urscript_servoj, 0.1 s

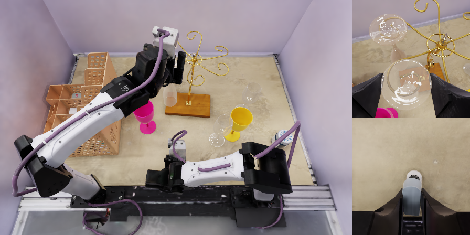R joints 85 104 62 -42 39 84, 105 10 28, 62 1 -78, 0 -100 -2, 23. L joints -47 87 89 -21 -29 -9, 366 29 350, 91 -28 -29, -29 -96 0, 70. Camera -112 9 859, 48 0 -88, 0 -100 0
servoj([1.4824, 1.8137, 1.0734, -0.7368, 0.6757, 1.4597]) # right
rq_move(188) # right
servoj([-0.8174, 1.5124, 1.5582, -0.3715, -0.5026, -0.1540]) # left
rq_move(49) # left

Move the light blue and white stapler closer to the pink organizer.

servoj([1.4785, 1.8176, 1.0715, -0.7614, 0.6989, 1.4551]) # right
rq_move(229) # right
rq_move(101) # left
